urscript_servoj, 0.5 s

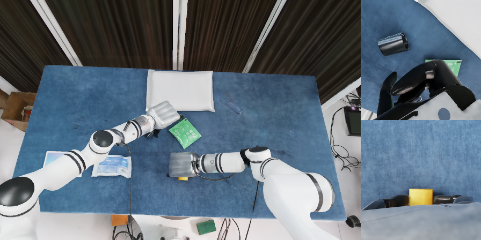R joints 90 -101 -32 -52 -102 56 29, 345 2 16, -33 -8 -94, 0 100 -9, 35, tips -16 94 119, -31 124 141, -33 83 89, -45 83 72, -61 80 64. L joints -59 -95 -38 -55 13 -9 98, 511 70 60, -14 -10 -98, 65 -76 -2, 93, tips 4 74 139, 15 153 145, 23 84 90, 37 81 75, 53 79 68. Camera 199 32 885, 39 -1 -92, 4 -100 3
servoj([1.5672, -1.7652, -0.5636, -0.9136, -1.7723, 0.9854, 0.5117]) # right
rq_move(170) # right
set_thumb([-0.016, 0.094, 0.119]) # right
set_index([-0.031, 0.124, 0.141]) # right
set_middle([-0.033, 0.083, 0.089]) # right
set_ring([-0.045, 0.083, 0.072]) # right
set_little([-0.061, 0.080, 0.064]) # right
servoj([-1.0228, -1.6624, -0.6571, -0.9531, 0.2312, -0.1495, 1.7142]) # left
rq_move(25) # left
set_thumb([0.004, 0.074, 0.139]) # left
set_index([0.015, 0.153, 0.145]) # left
set_middle([0.023, 0.084, 0.090]) # left
set_ring([0.037, 0.081, 0.075]) # left
set_little([0.053, 0.079, 0.068]) # left

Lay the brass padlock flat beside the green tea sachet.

servoj([1.5694, -1.7621, -0.5608, -0.9202, -1.7686, 0.9875, 0.4996]) # right
rq_move(134) # right
set_thumb([-0.017, 0.092, 0.121]) # right
set_index([-0.032, 0.128, 0.142]) # right
rq_move(11) # left
